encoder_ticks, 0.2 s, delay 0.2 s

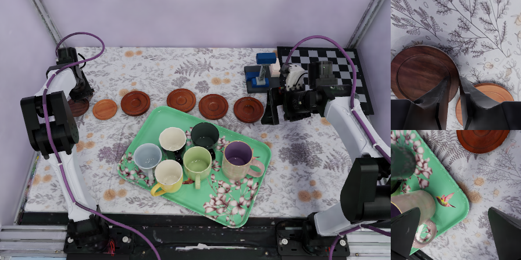R joints 3 86 68 -41 -29 -8, 337 -212 156, 43 50 -75, 41 -85 -33, 89. L joints 13 128 100 -33 -8 -14, 498 440 34, 43 24 -87, 49 -87 1, 11. Camera -176 4 948, 51 3 -86, 1 -100 -2
2077,3031,2827,1582,1719,1956,89,2199,3508,3184,1675,1961,1891,11

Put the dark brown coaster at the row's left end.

2077,3031,2827,1582,1719,1956,89,2196,3510,3168,1692,1946,1881,0
